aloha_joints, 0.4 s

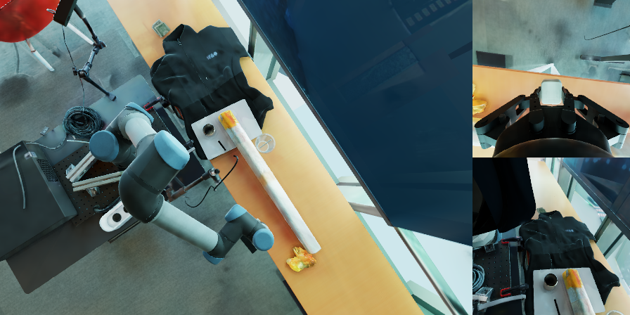R joints -252 -48 87 -128 -90 100, 337 -613 67, 0 2 -100, -13 99 2, 40. Camera 367 -390 1302, 5 8 -100, 85 -53 0
[-4.403, -0.844, 1.513, -2.227, -1.565, 1.748, 0.48]

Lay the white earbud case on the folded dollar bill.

[-4.402, -0.855, 1.512, -2.226, -1.565, 1.749, 0.01]
